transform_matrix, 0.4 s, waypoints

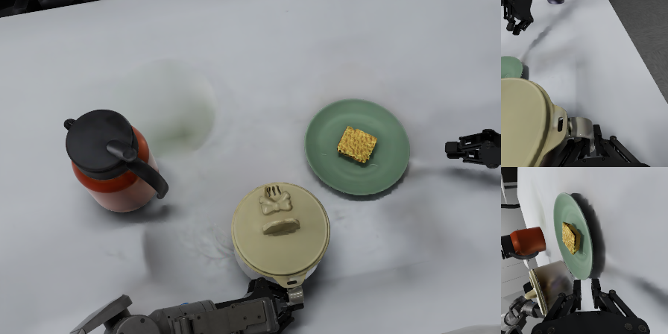R 394 -344 67, 37 80 -46, -20 -42 -89, 13. L 217 -30 55, 2 -91 -42, -99 4 -14, 5. Camera 133 61 870, 36 -8 -93, -23 -97 0
right matrix: 0.907 -0.202 0.370 0.394 -0.422 -0.419 0.804 -0.344 -0.007 -0.885 -0.465 0.067; gripper: 0.013
left matrix: -0.141 -0.990 0.020 0.217 -0.414 0.041 -0.909 -0.030 0.899 -0.136 -0.416 0.055; gripper: 0.005

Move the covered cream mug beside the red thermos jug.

right matrix: 0.906 -0.201 0.371 0.394 -0.422 -0.418 0.804 -0.344 -0.007 -0.886 -0.464 0.067; gripper: 0.014
left matrix: -0.143 -0.990 0.020 0.217 -0.412 0.041 -0.910 -0.030 0.900 -0.138 -0.413 0.099; gripper: 0.000
